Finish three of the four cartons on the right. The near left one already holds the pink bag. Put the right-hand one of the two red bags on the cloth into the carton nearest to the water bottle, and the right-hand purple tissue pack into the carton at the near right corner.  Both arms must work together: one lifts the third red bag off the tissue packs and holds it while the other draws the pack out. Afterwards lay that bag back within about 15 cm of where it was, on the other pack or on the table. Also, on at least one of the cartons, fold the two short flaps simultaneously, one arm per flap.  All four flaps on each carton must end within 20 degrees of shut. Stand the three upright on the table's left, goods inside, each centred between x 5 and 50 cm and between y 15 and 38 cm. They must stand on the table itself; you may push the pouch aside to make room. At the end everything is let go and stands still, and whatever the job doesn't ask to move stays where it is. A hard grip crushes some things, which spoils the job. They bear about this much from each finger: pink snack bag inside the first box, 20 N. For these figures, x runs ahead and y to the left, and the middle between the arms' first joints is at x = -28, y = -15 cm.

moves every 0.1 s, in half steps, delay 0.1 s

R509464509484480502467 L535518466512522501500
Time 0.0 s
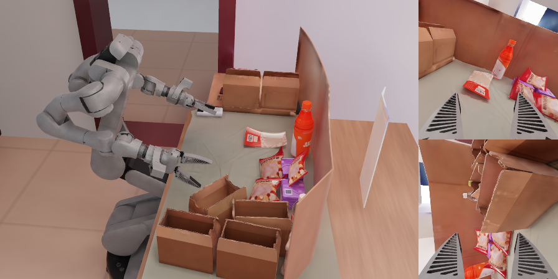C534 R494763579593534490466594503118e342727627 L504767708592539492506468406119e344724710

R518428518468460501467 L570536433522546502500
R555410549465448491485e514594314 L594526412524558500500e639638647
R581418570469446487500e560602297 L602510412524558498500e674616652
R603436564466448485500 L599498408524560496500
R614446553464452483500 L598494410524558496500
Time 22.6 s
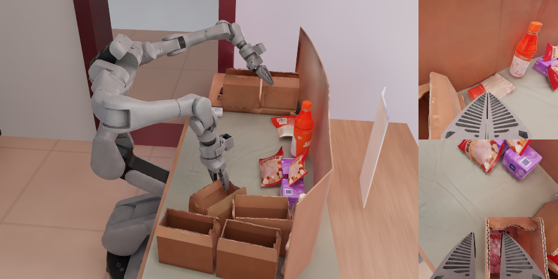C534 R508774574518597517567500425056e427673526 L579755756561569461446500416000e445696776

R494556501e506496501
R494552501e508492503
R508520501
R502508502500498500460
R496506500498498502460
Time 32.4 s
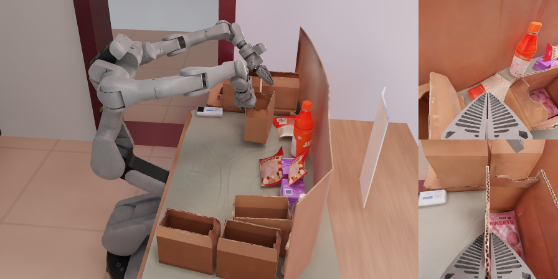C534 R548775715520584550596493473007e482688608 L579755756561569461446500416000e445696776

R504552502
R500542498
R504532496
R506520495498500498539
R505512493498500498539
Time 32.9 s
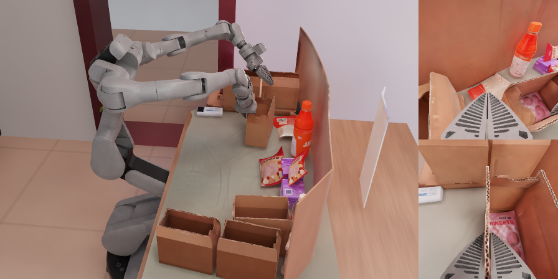C534 R549783716520583551596493473012e481694611 L579755756561569461446500416000e445696776

R505508493498500498527
R505510493498500498506
R505510493
R505510493
R502506496
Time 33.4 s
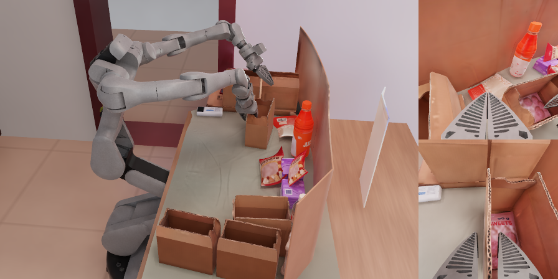C534 R549784716520584551596493473043e481693611 L579755756561569461446500416000e445696776

R500470498
R500436498
R504412502e506464495
R502410502e504466498
R502428496
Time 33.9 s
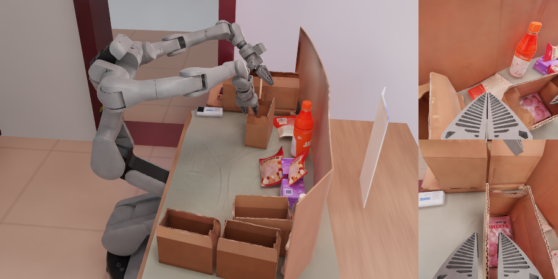C534 R549772716521584551596492474043e482689610 L579755756561569461446500416000e445696776

R502434496
R502448500
R498460502
R498476502
R496486504
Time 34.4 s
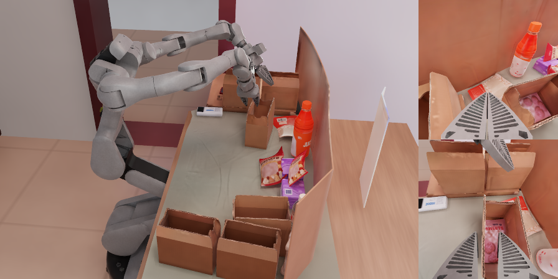C534 R550761715521584550596491473043e482682610 L579755756561569461446500416000e445696776

R496492504
R496492504
R496492504
R496494504
R496496502
R498496502
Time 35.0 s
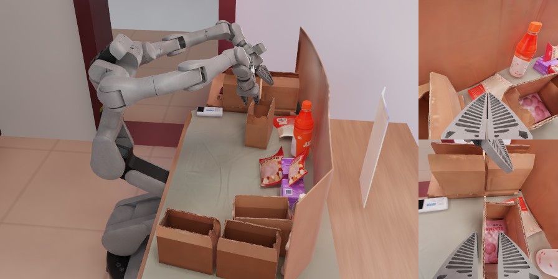C534 R550760715521584550596492473043e482682610 L579755756561569461446500416000e445696776

hold
hold
hold
hold
R509494473506506501460 L500510496
R517488444514514503460 L499518492
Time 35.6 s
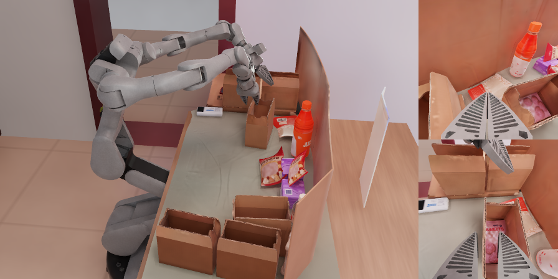C534 R550759715521584551596492473033e482682608 L579756756561569461446500416000e445696776

R522494440512514501478 L497518490
R516502436512514501500 L497518488
R512502435516518500500 L499522488
R512506439512516501500 L499520488e498526498
R512514439512514499500 L499518488e496528498
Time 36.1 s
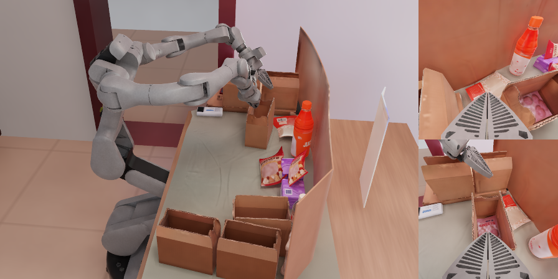C534 R553757700528577557592496460000e483685586 L578760754561569461446500416000e444699776

R514516434516516496500e475556408 L494528484
R510520441514516497500e474554424 L495524490
R509546451512514497500 L497522492
R508560459512514497500 L497522490502500500500
R507556465508512499500 L497520492
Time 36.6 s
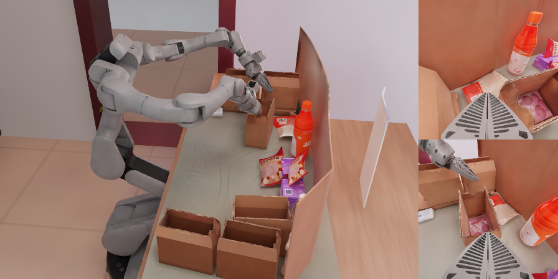C534 R556761688538569562586499449000e478695569 L578765751561569461446500416000e444703775

R507536505504506500500 L491512471
R514518543 L487504449
R514512561 L480508436
R514508563 L478510436
R512514559e512522563 L480516440e489536495
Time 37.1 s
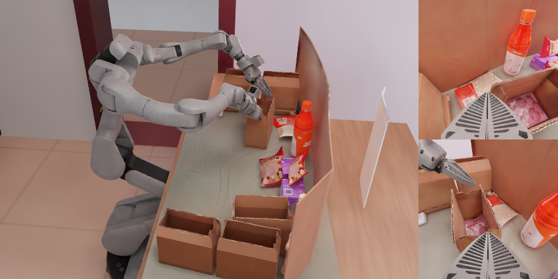C534 R560766693541567562584500445000e478702572 L575766742561569461446501416000e441707775

R512518555e508526561 L482522443e491538493
R503538534 L489530467
R498542518 L495534486
R499542508 L500538496
R498548502 L500538500
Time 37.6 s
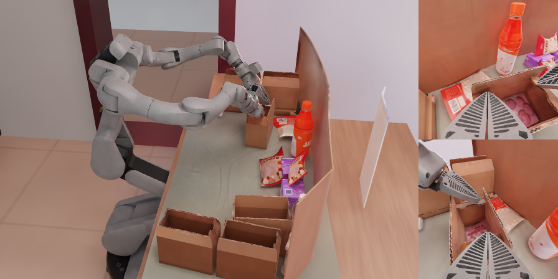C534 R562771703541566562583500445000e480706582 L572772732561569461445500416000e439714774

R498532500 L498526502
R496518498 L500512504
R498466498 L502458504
R500422498 L500410504
R534408497 L468402503
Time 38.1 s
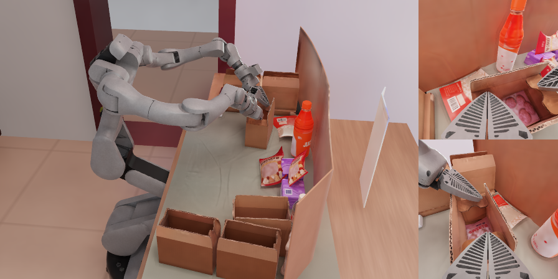C534 R561770703540567562584501445000e480706584 L572771732560570461446500416000e438715774

R561426490 L434424507
R571460491e511478545 L416482502
R574486493e505494552 L416516500
R566506493 L416524500e429506511
R542508496 L441522498e449496509
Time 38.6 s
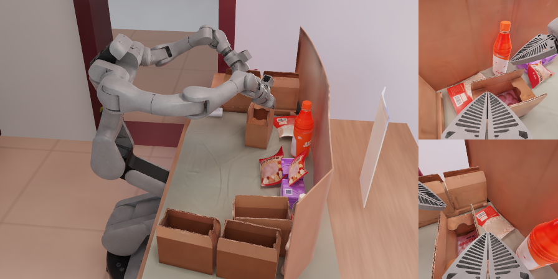C534 R576758702541567563584501445000e482699591 L557755734562568461446502416000e427712778

R528524499 L446536499
R524546498 L440532504
R520550498 L442536502
R484536506 L485542493
R453524513 L527544489e516492502
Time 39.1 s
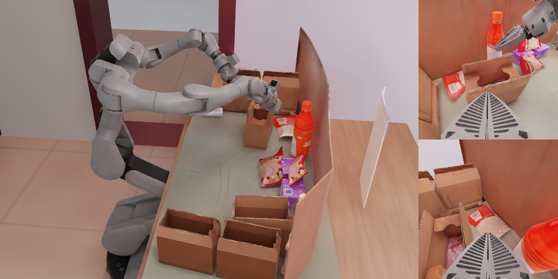C534 R582763702541566562583500445000e482701597 L544762734561569461445500416000e415714778

R437518514 L556520492e541478504
R439514512 L565500488
R443518510 L569492487
R447522509 L569490489
R464532506e491534493 L550502495
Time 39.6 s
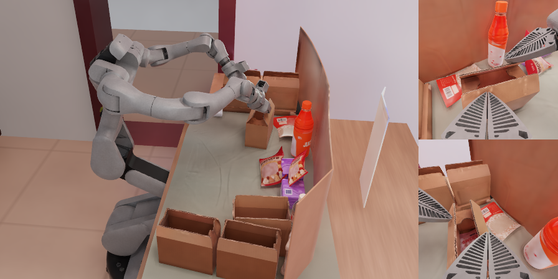C534 R569766705541566562584499445000e481704590 L556769730559570461445500416000e425712778

R482540502e490534501 L530512499
R492550497 L512528501
R496546498 L508534503
R498534496 L504524504
R498518498 L502510504
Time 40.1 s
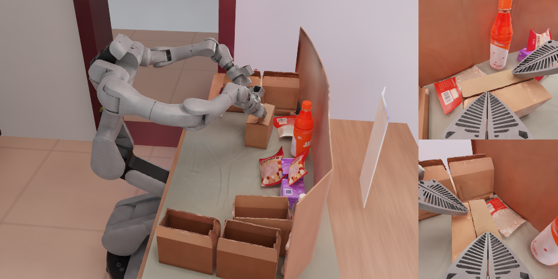C534 R565773706541566562584500445000e479709589 L562774729560569460445500416000e429713777

R500470498 L503464506
R500430498 L501424506
R504442500 L502438500
R504482496 L502478498e500480504
R500502496 L500498496e498488502
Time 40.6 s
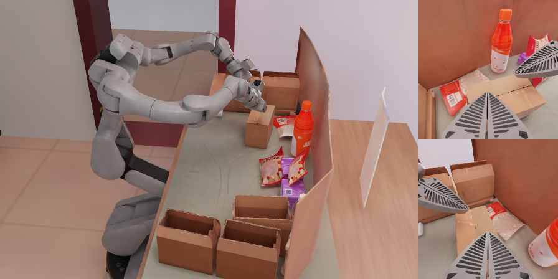C534 R565765707541567562584500445000e480706588 L562765730561569461446501416000e430710778

hold
hold
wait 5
R491500447481482494540 L480490540
R479498394465466487540 L460482580500500498500
R489490364456466482540 L448490600
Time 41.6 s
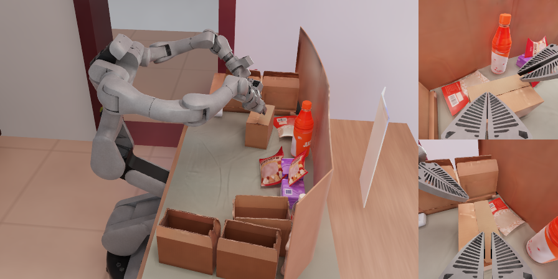C534 R562766700537571560588494454024e481702585 L560761735562568460445501416000e427707779

R489490364454466482526 L441498594
R487490367452466483515 L449488595
R489488366450466483506e490428461 L457482597
R487488369450464485500e486432463 L476492559
R483494369452464487500 L492504521
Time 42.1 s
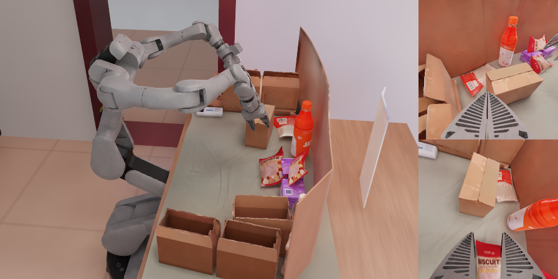C534 R557766665532588536595469493059e479682571 L549755758562568460445501416000e415702781

R486486375456460486500 L498502504
R484482377458458486500
R484480377461456488500
R482480377465454489500
R482478377469452491500e443468427
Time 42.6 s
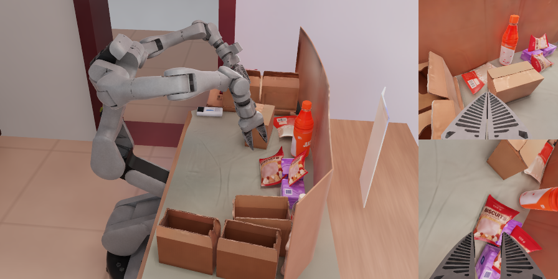C534 R552765632533594511585466541059e471666559 L548756759561569461445501416000e415702781

R480478375471452493500e436480426
R477482374476454496500
R478480376478454496500
R479478373479456494500
R479478373480456496500
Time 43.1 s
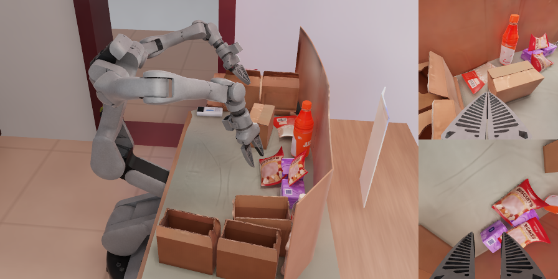C534 R547762599535594502556477579059e454661541 L548756759561569461445501416000e415702781

R481478373481458496500
R485478371481460494500e427536451
R485480371481462494500e432544459
R481484369483466494500
R485486385485472493500
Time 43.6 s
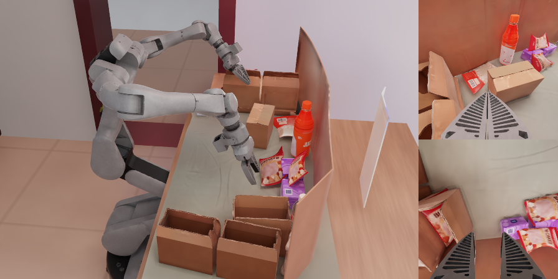C534 R542757567540592499521491597059e437667530 L548756759561569461445501416000e415702781

R484490399485478495500
R489494427488486497500
R491496449492492497500
R495500470496496498500
R495502488
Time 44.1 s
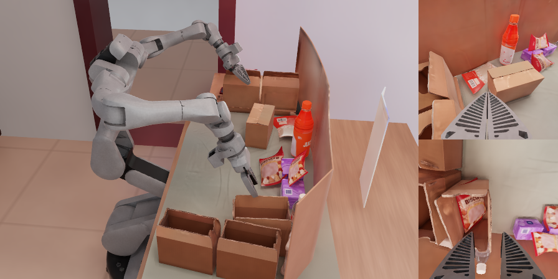C534 R540755549544590497506500600059e428672526 L548756759561569461445501416000e415702781

R497504492
R497504492
R497504492
R497504492
R497504494
R500502496
hold
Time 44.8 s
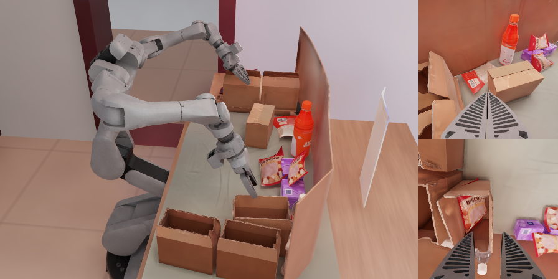C534 R540755548544590497506501600059e428672526 L548756759561569461445501416000e415702781

hold
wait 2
R500530498
R500560496
R498558502502498502500
R499548506
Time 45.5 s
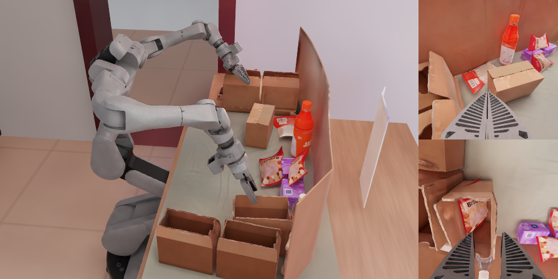C534 R540761547544590496505502600059e428674526 L548756759561569461445501416000e415702781

R500548504
R499554506
R499556508
R497556508
R497554508
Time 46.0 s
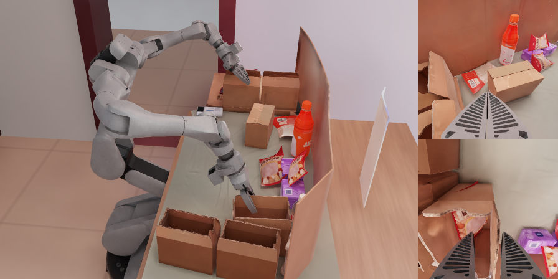C534 R540774547544590497505501600059e428678526 L548756759561569461445501416000e415702781

R499554510e506500501
R499550508e508496501
R505526508
R505510506500500498460
R500504504502500500460
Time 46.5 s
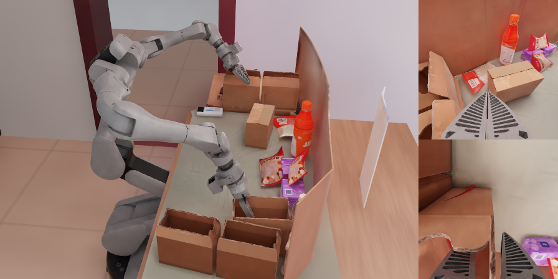C534 R540784548544590497505501600049e430678526 L548756759561569461445501416000e415702781

R500502502502500500461
R500502500500500500485
R498502500500500500494
R498502500500500500494
R500502500500500500494
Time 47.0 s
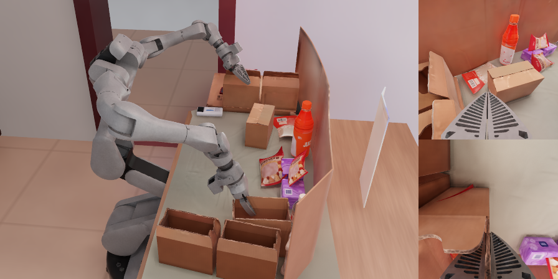C534 R540784549544590498505500600007e429678526 L548756759561569461445501416000e415702781

R500486500
R500470500
R502458502
R505454506
R507468505e498478502
R509482507e500482502
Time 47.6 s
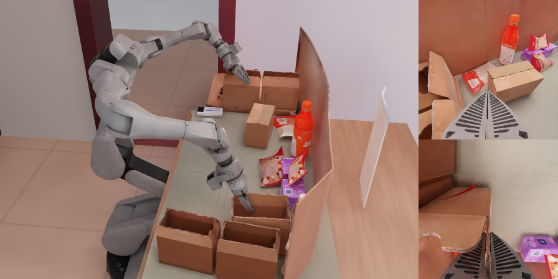C534 R538779547543590497505501600007e429677526 L548756759561569461445501416000e415702781

R511484507
R509488507
R509490507
R507490507
R505492506
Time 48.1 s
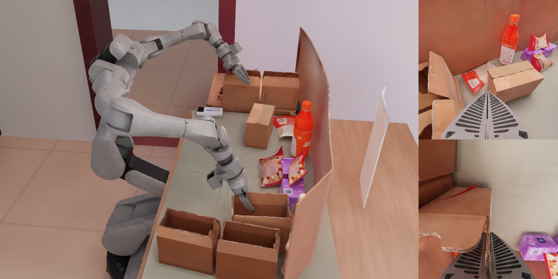C534 R539778548543590497505501600007e429675526 L548756759561569461445501416000e415702781

R504494504
R502498504
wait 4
R492482539496490502494
R482466580492480503494
R474470601492478503494
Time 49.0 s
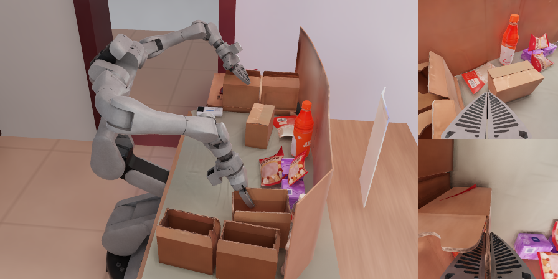C534 R538775554543590498500502600007e430674526 L548756760561569461445501416000e415702781

R466484602492480505494
R464494602494480505494
R464498602494478503494
R460504600494480503494
R454508601494480503494
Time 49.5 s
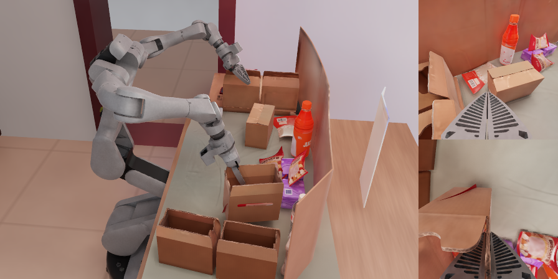C534 R530771581541591501482507598007e436667529 L548756760561569461445501416000e415702781

R452510601496478502494e536500515
R452512601498478502494e538504516
R445518598498478504494
R445516598498478502494
R449514597498478500494
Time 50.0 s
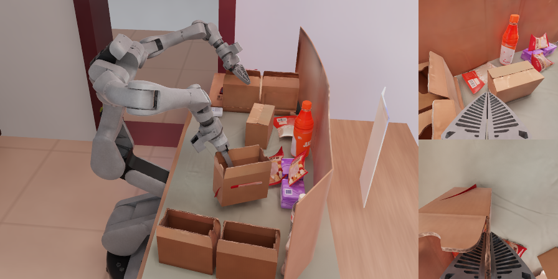C534 R519772608540592507464508593007e446664534 L548756760561569461445501416000e415702781

R448514600498476502494
R448514600498474502494
R449514597500474500494e556512543
R452514599500476500494e557518545
R450518599500476502494
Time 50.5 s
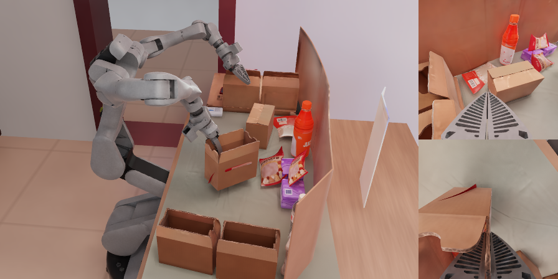C534 R507773634538591516445509583007e459662545 L548756760561569461445501416000e415702781

R452516601500472502494
R456512603502472500494
R466510606502472500494
R470508607502472500494
R481506608502472498494e543526572
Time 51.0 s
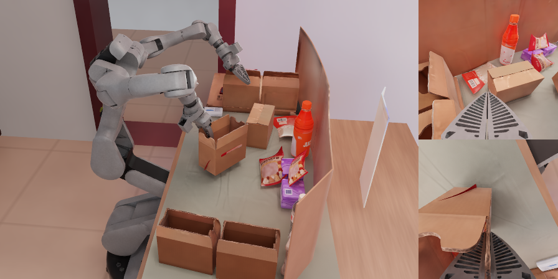C534 R497774661534590526427507568007e472663561 L548756760561569461445501416000e415702781

R487504608502472498494e539532572
R496506605502472500494
R506504606502472500494
R522500604500474498494
R532500603500476498494
